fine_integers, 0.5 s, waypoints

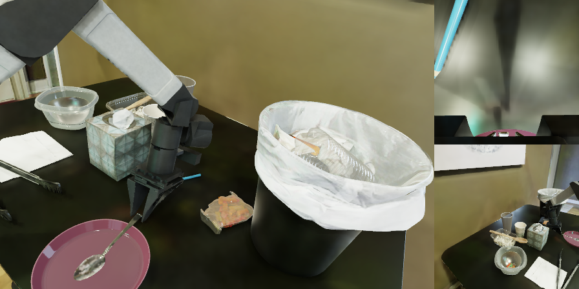R 300 -172 38, -28 -9 -96, 21 -98 3, 26. Camera 55 -490 474, 71 46 -53, 62 -77 15
29983,-17200,3771,30322,3178,-4449,2569

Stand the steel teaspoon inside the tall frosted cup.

28968,-17058,3055,30370,3219,-4863,2522
